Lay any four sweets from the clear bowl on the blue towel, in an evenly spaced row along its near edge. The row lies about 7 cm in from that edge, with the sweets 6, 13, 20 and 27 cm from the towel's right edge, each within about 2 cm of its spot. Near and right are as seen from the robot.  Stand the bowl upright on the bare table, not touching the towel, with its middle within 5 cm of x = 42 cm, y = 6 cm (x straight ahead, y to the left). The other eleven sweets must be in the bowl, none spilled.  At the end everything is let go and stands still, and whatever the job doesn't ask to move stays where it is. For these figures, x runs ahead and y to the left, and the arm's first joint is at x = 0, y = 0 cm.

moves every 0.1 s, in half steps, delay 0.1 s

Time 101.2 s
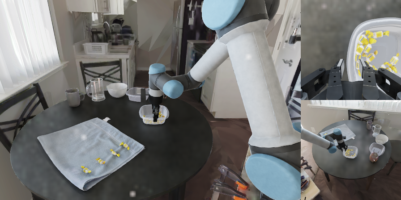C523 R509621467499598518495482598016

R500508500500500500484
R500506498500500500484
R500506498498500500484
R501502496
R501496496
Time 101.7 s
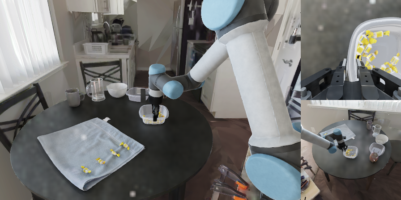C523 R509621467499598518495482598016

R501486496
R501476496
R500464498
R500454500
R498448502
R497444503
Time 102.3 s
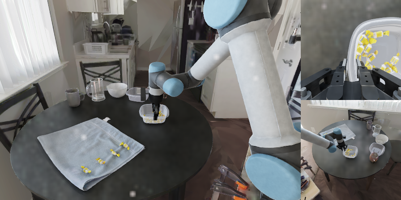C523 R509618466500599517495483598016

R497442503
R497448503
R497460503
R497472503
R497480503
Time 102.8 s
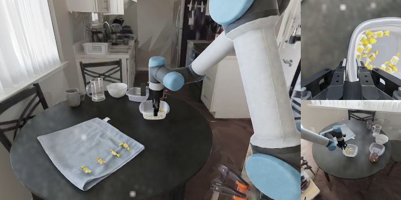C523 R509612466500599517495483598016

R497484503
R497488503
R497492503
R500496502
hold
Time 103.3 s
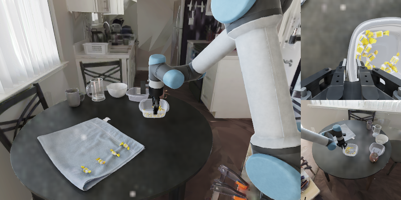C523 R509610467499599517495483598016

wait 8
R494502472
R477500401
R466498299
R467494193
R477494230
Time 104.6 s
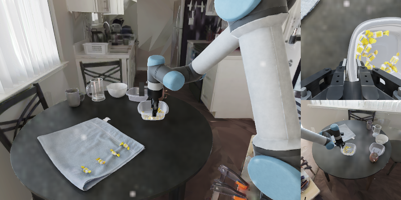C523 R506610452499599517495483598016

R489496296
R512500257
R542506206
R543506247
R571512223
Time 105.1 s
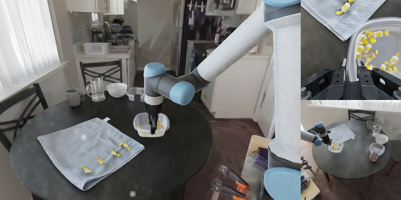C523 R507610411499599517495483598016

R562510301
R575512306
R568512343
R552508387
R537506428
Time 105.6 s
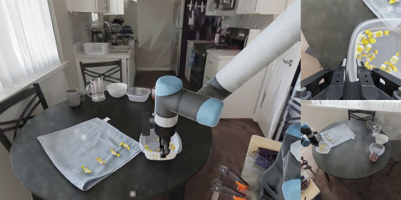C523 R517612381499599517495483598016

R521502462
R510500482
R504498493
hold
hold
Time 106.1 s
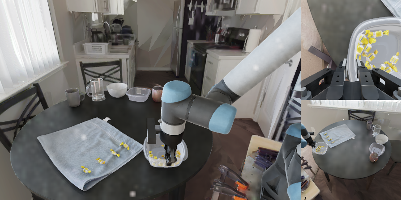C523 R519613377499599517495483598016

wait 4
R500512500
R500524500
R500536500
R500544500
R500538500
R500536500
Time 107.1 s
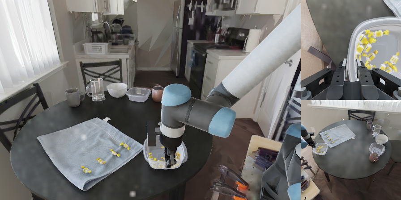C523 R519616377499598517495483598016

R502534500
R502530500
R502528498
R502522498
R502518500
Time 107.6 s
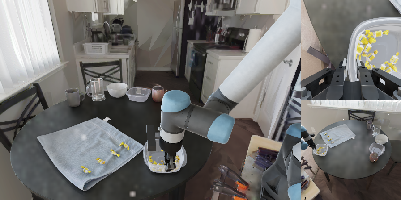C523 R519620377499598517495483598016

R502514500
R502512500
R502510498
R502508498
R502508498500500498526
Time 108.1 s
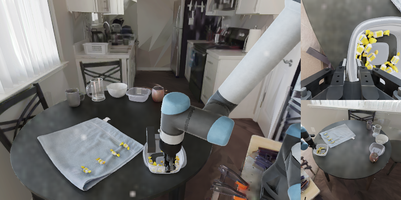C523 R519621377498598518495482598016

R502508498500500498526
R503508497498500498526
R502506498498500498526
R504506499498500500524
R502504498498500500509
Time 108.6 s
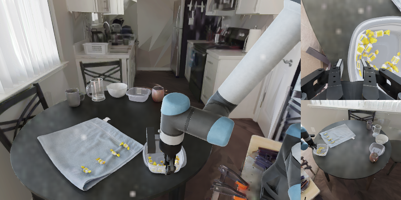C523 R519621377499598518495482598042

R502494498
R501484496
R501470494500500500540
R499460494500500500540
R497452493502500500540
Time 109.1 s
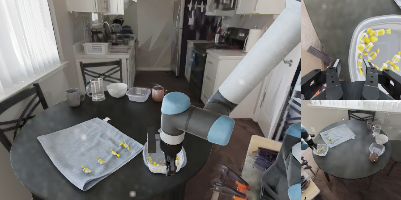C523 R520620376500599517495483598042

R497448493502500500540
R497458495502500502536
R497468497502500502521
R496480499502500502505
R496486499
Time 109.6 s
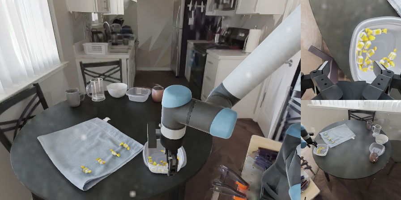C523 R520615375500599517495483598083

R496490501
R496492501
R496494501
R498496502
hold
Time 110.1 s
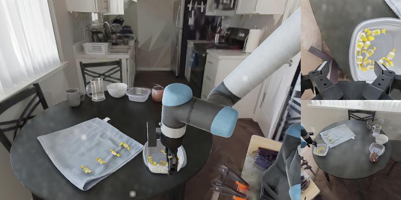C523 R519614375499598518495482598085

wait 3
R495496505498504500500
R482482514496512501500
R464460531493526503500
R445432551489542504500
R433402569487558505500
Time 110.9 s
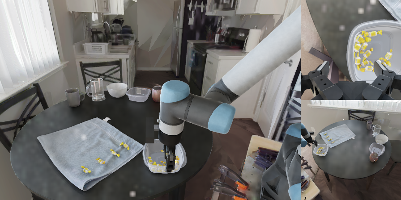C523 R516610377499599516502484599085

R426372582482570506500
R429348588482580506500
R436330590480584506500
R448324585480584506500
R463328574483578504500
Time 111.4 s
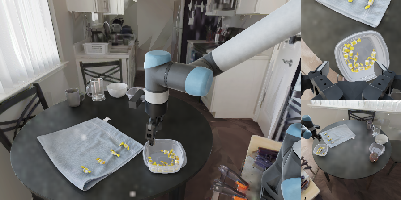C523 R506590390501600507539493592085

R476348560485566505500
R486382542489550504500
R494422527491532502500
R497454514496518501500
R499476506496510501500
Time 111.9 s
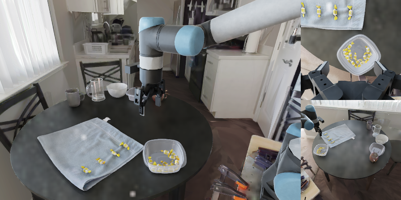C523 R503571398500600501563499577085

R500490502
R500496502
hold
hold
hold
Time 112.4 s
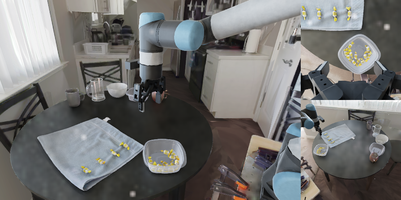C523 R502570398500600500565500576085

hold
hold
hold
hold
hold
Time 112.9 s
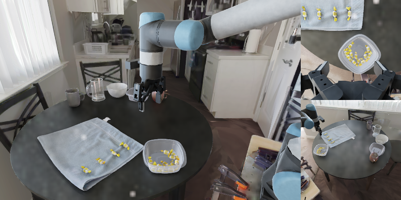C523 R502570398500600499565501576085

hold
hold
hold
hold
hold
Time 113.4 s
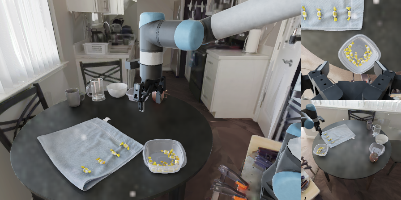C523 R502570398500600500565501576085

hold
hold
hold
hold
hold
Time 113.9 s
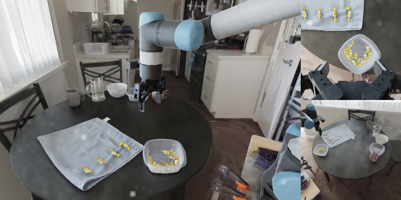C523 R502570398500600500565501576085

done
